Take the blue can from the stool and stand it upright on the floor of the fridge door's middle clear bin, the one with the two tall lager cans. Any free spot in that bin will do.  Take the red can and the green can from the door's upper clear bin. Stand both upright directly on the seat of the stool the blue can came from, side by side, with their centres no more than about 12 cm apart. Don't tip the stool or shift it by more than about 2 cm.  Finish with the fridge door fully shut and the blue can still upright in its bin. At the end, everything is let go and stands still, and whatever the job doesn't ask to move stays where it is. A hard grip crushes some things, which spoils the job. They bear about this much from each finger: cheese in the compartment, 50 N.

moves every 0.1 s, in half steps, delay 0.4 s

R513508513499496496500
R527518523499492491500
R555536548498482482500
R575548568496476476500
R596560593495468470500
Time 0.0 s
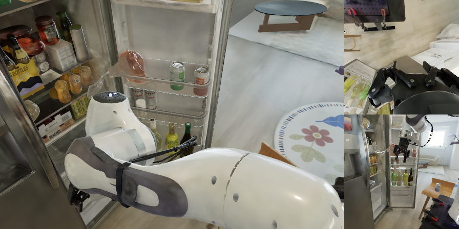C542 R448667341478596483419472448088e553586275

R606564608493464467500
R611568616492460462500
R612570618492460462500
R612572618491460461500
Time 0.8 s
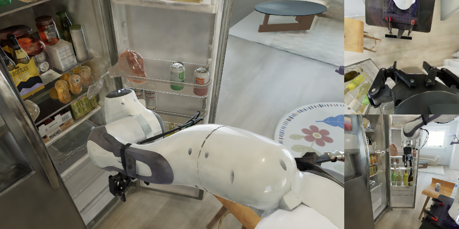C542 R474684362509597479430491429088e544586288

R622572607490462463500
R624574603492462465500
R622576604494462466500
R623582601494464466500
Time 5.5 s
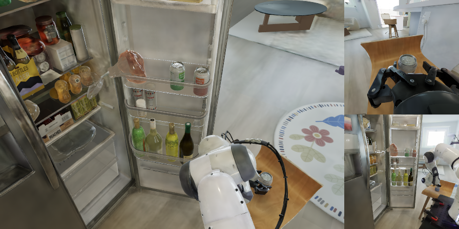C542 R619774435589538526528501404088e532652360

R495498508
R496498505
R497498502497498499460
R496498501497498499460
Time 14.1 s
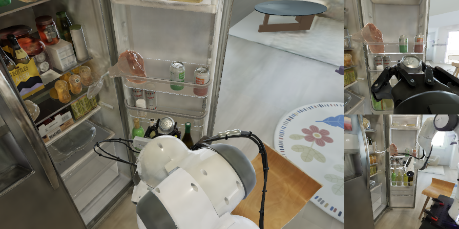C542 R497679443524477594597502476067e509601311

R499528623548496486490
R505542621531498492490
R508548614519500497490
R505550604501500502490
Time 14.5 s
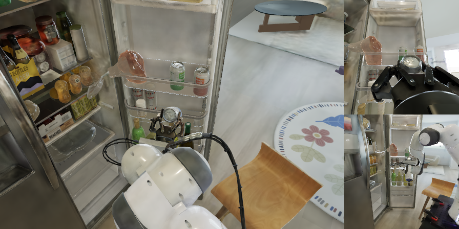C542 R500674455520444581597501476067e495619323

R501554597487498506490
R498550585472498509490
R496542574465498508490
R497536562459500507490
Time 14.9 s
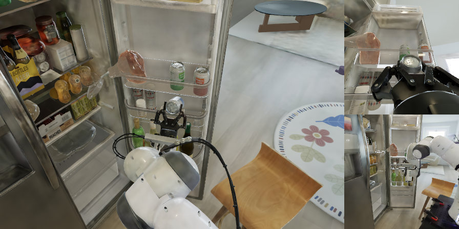C542 R503677471517432572597499477067e493638335

R500528552457502507490
R501522542454502506490
R502518537452502507490
R504520528451500508490
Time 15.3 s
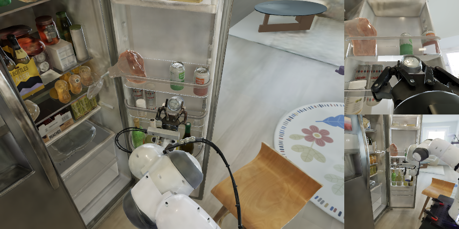C542 R504683482519442579598502478067e495641339

R505522523451500508490
R508524519449500507490
R505526516449500507490
R502530513451500506490
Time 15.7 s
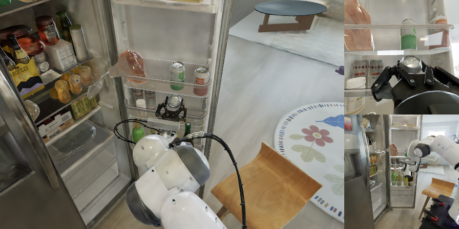C542 R504685488521460589598502478067e499634339

R497530514454500506490
R494532516455500508490
R493536519455500508490
R491538520458500508490
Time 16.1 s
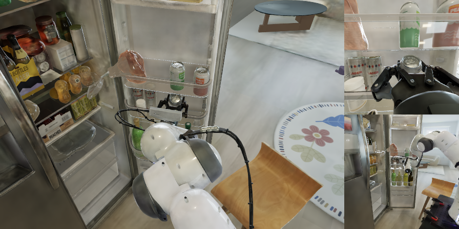C542 R506687492523482596597502477067e504626338

R490538518459500507490
R488538518464498507490
R484538515466498506490
R481536515470496505490
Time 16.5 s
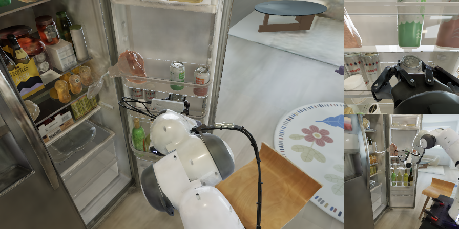C542 R508689494523503597597501477067e510622338

R478534514473496506490
R477536512476496504490
R477538512479496504490
R475542514481494503490
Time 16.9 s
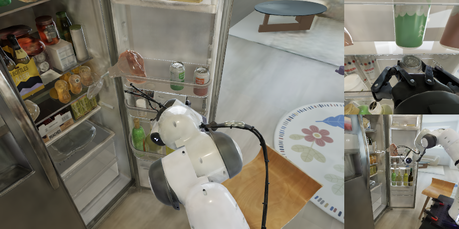C542 R509692496524519595597501475067e514621340

R474546512483494504490
R473542513487494502490
R473538513491494501490
R473534513494494502490
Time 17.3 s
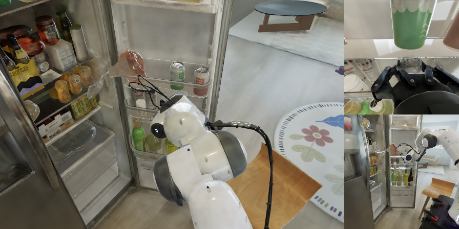C542 R510693496524530592597501475067e516621342

R472532511494494502490
R472530511494494502490
R472528511494494502490
R477524512496494501490
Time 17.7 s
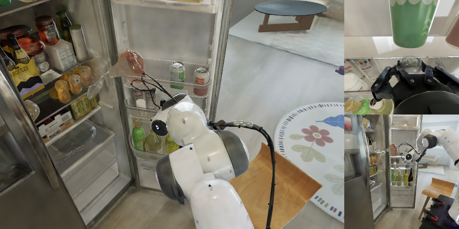C542 R510695496524533591597500475067e517622342

R485518510
R493510507
R498508501
R501508497
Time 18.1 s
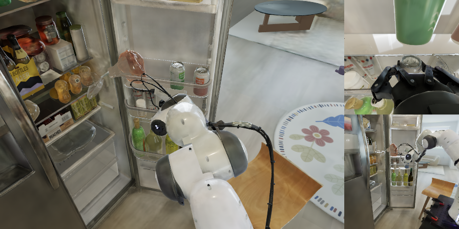C542 R508697497522535591597501476067e517623343

R502508496
R503508493
R503508493
R503508493
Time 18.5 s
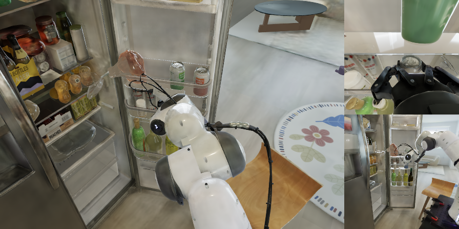C542 R506698499521535591597500478067e517625344

R503508493
R503508493
R503508493
R503508493
R503506493500502500521
R503506493500502500521
R503504493500502500521
R501498497500502500515
R494488483503500501507
R487482465
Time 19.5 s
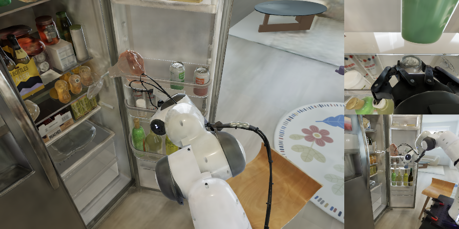C542 R506698498521535591597500478070e517625345

R479476435
R477462410
R476438382506504501500
R474420362506506501500
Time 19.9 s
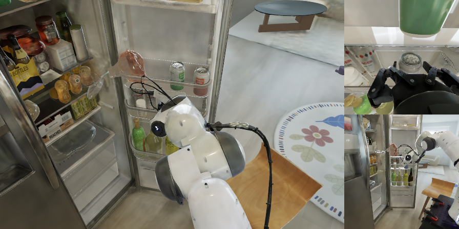C542 R507701497521536591597499478088e516625344

R477392350504510502500
R479372347504510502500
R489346369501512502500
R500330390500512500500
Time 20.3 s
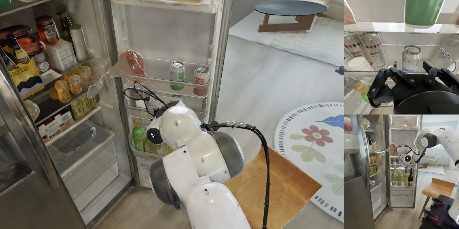C542 R502701487520537591598499479088e514619338

R511316426497514499500
R517312453497514499500
R521320489499512498500
R521334515499512498500
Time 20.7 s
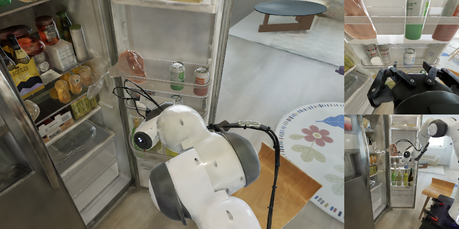C542 R496685471523536591597501475088e517604323

R520364542501510497500
R518390560501510497500
R516424561499508496500
R511450557501508494500
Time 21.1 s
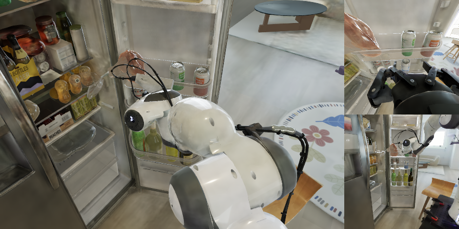C542 R497657466528538588595502469088e526595313

R504470543502506496500
R498480530502504496500
R497482521
R498480516
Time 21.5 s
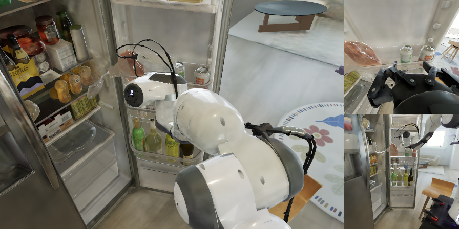C542 R499645471530539587594502467088e528594313

R499478513
R500478512
R501482509
R502490506
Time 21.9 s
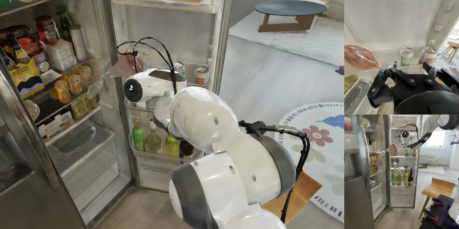C542 R499645474531539587594501466088e526596315

hold
hold
hold
hold
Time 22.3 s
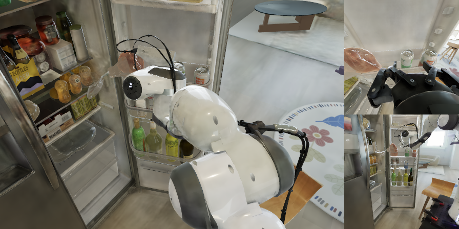C542 R499642476532538587594501466088e526596316

hold
hold
R508508516
R516516535
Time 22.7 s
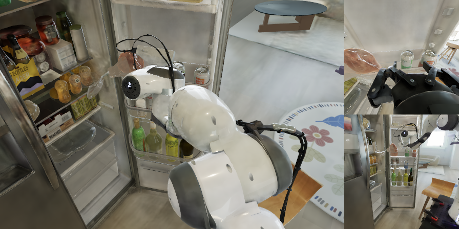C542 R499642476533538587594500465088e525597316

R527530564
R530542590
R529546603
R525544608
R515534593
R505524578504496499500
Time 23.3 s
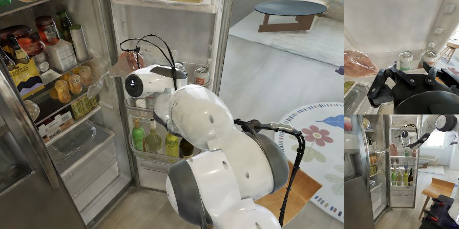C542 R503644480534538586593500463088e524599319

R495510551504496499500
R489500531504494499500
R486492516503494501500
R487490509
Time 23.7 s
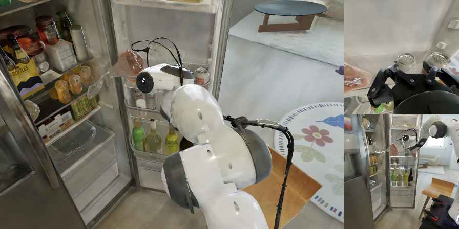C542 R509652493535539585593500463088e522606330

R490490507
R492494505
R494498502500496500460
R496500501500498500460
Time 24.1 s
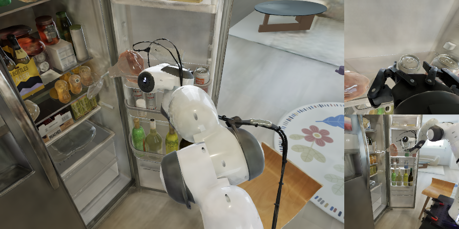C542 R509653498535538586593500463088e521610334

R497500499500498500460
R497500499500500500460
R499500498500500500460
R499500498500500500460
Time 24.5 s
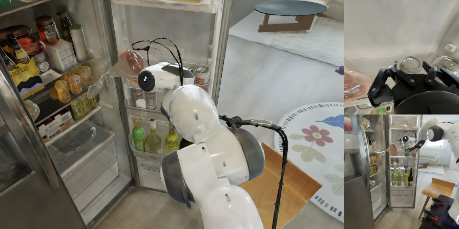C542 R508652498533538587593500464081e521610334

R499500498500500500460
R500480500
R500458500
R499416498
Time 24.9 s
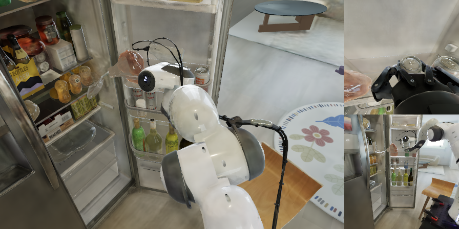C542 R508652498533538587594500465067e521610334

R502374496500502500490
R505346490
R509334480
R505362461
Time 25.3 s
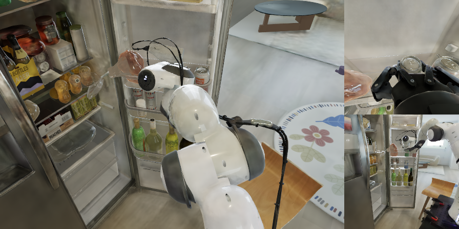C542 R508651498532538587594500465067e521610334

R505398445499506498490
R499442407497512499490
R495472375497516499490
R501496337497522499490
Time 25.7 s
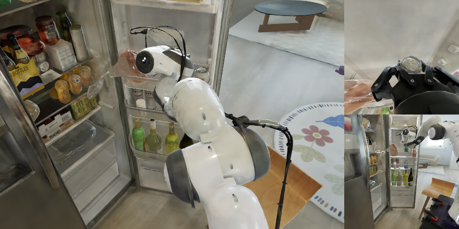C542 R507633499532538587594501466067e523608332

R513508310498526501490
R555530316499532503490
R592548330501534504490
R634570361502538503490
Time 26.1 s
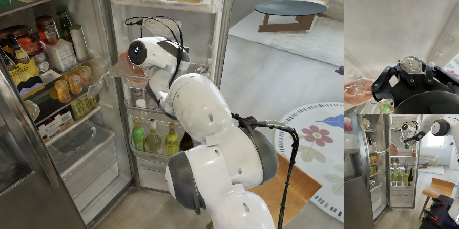C542 R504625490536538585592499462067e525603326

R659584385504540502490
R668592403506540501490
R665592412506540501490
R657590419506538501490
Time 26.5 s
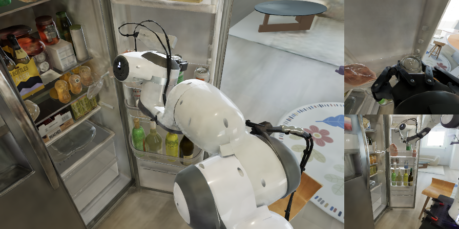C542 R508630469548539578585498448067e528594313

R652588423507536500490
R648588427509534499490
R647588429509534499490
R643592431509532499490
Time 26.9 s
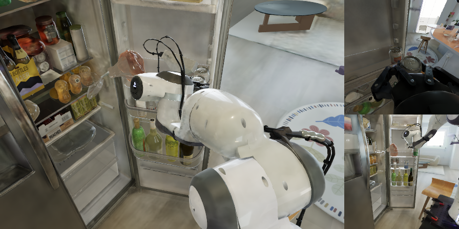C542 R531647458563541566573497432067e534591308

R641594437509530499490
R636600445508528497490
R633606452508526497490
R628612458508522497490
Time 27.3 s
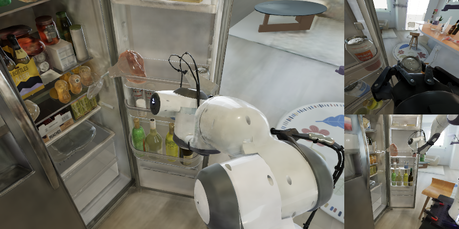C542 R556667448575542551558498418067e537591309

R625616462508520497490
R623620465508518497490
R620622468506516498490
R617624471505514497490
